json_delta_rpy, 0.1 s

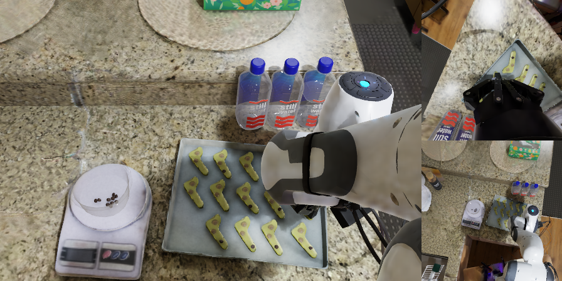R 404 -171 31, 0 0 -100, -20 98 0, 0. Camera 90 180 812, 55 -24 -80, -37 -93 2

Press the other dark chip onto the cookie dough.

{"arm": {"position": {"x": 0.1, "y": -0.7, "z": 0.0}}}
